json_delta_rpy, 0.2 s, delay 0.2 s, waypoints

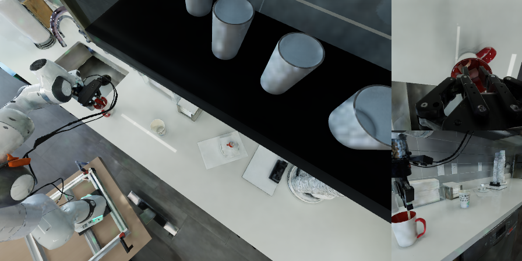R 420 446 147, 12 -3 -99, -93 -36 -10, 25. Camera 593 -266 982, 19 23 -95, 78 -63 0

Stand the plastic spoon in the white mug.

{"arm": {"position": {"x": 2.1, "y": -3.8, "z": 35.2}, "rotation": {"roll": 0.6, "pitch": 0.1, "yaw": 0.1}, "grip": 0.27}}
